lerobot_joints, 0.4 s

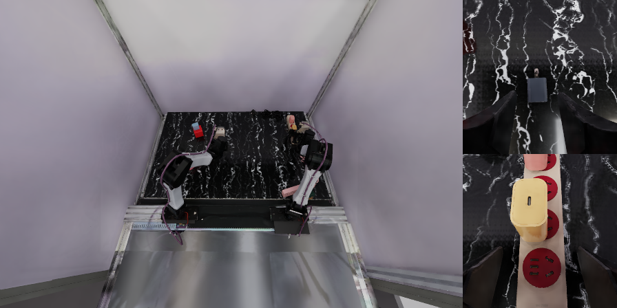R joints -18 126 63 40 -17 -7, 536 -426 24, 93 2 -36, 2 -100 -1, 86. L joints -37 107 57 17 -32 -18, 429 94 79, 89 1 -45, 1 -100 -2, 49. Camera -168 -2 964, 50 2 -86, 1 -100 -2
{"right_j1.pos": -18.0, "right_j2.pos": 126.1, "right_j3.pos": 63.2, "right_j4.pos": 40.1, "right_j5.pos": -17.5, "right_j6.pos": -6.9, "right_grip.pos": 98, "left_j1.pos": -36.6, "left_j2.pos": 107.3, "left_j3.pos": 57.5, "left_j4.pos": 16.6, "left_j5.pos": -32.3, "left_j6.pos": -18.4, "left_grip.pos": 55}

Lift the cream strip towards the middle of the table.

{"right_j1.pos": -18.0, "right_j2.pos": 126.1, "right_j3.pos": 63.2, "right_j4.pos": 40.1, "right_j5.pos": -17.5, "right_j6.pos": -6.9, "right_grip.pos": 53, "left_j1.pos": -36.6, "left_j2.pos": 107.3, "left_j3.pos": 57.5, "left_j4.pos": 16.6, "left_j5.pos": -32.3, "left_j6.pos": -18.4, "left_grip.pos": 72}
